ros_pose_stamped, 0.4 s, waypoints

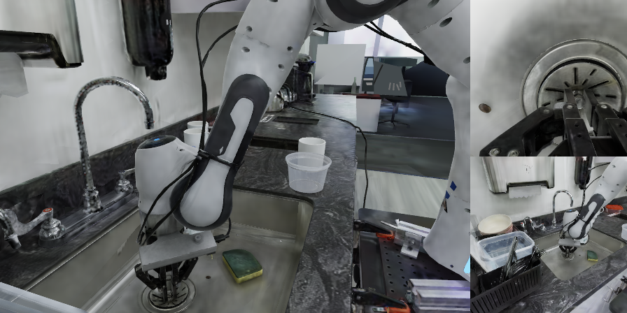R 576 199 -9, 0 1 -100, 72 69 0, 11. Camera 263 647 487, 32 -89 -33, -94 -34 0
pose: {position: {x: 0.5756, y: 0.1988, z: -0.0093}, orientation: {x: -0.392, y: -0.920, z: -0.003, w: 0.003}}
gripper: {position: 0.0112}

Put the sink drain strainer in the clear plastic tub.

pose: {position: {x: 0.5740, y: 0.1985, z: 0.0148}, orientation: {x: -0.392, y: -0.920, z: -0.002, w: 0.003}}
gripper: {position: 0.0000}
